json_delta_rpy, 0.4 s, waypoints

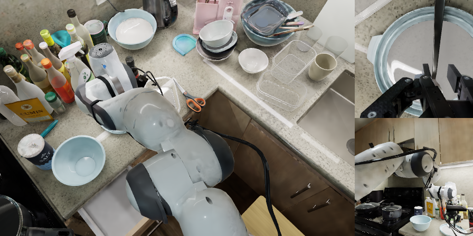R 720 -175 45, -1 1 -100, -44 90 1, 31. Camera 173 30 1000, 34 -32 -88, -68 -73 0

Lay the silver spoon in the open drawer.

{"arm": {"position": {"x": -3.3, "y": 0.4, "z": -22.2}, "rotation": {"roll": -0.3, "pitch": -0.6, "yaw": 0.8}, "grip": 0.34}}
